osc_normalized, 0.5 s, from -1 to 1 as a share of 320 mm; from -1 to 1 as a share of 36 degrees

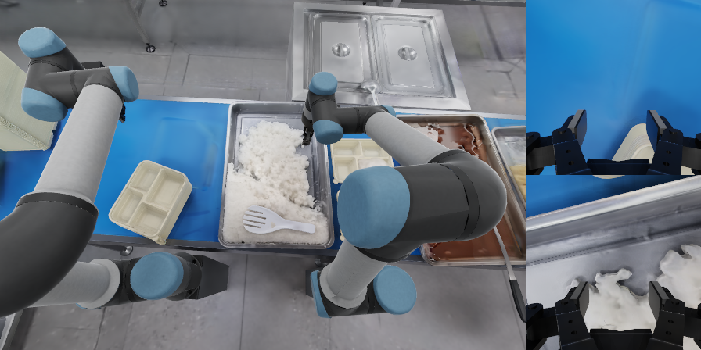R 525 -109 81, 0 0 -100, -98 18 0, 53. L 453 540 242, 0 0 -100, 18 -98 0, 53. Camera 6 37 944, 37 1 -93, 6 -100 1

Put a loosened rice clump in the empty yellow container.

[0.000, -0.005, -0.018, 0.000, 0.000, 0.000, -0.24, 0.000, 0.000, 0.000, 0.000, 0.000, 0.000, -0.24]
